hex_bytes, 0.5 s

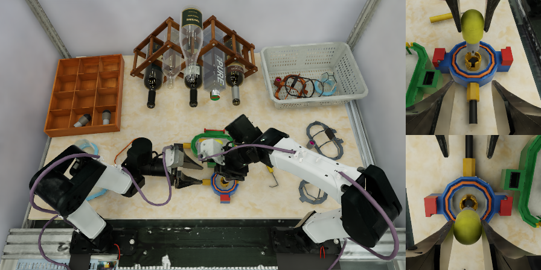R 39 858 342, -57 82 1, 2 0 100, 32. L -45 875 345, 99 13 -3, -3 -2 -100, 44. Camera 957, -3 87 48, 100 4 0

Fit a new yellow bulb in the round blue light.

7FC7FE803800800800FFF80A7F67FD80F8068177D9
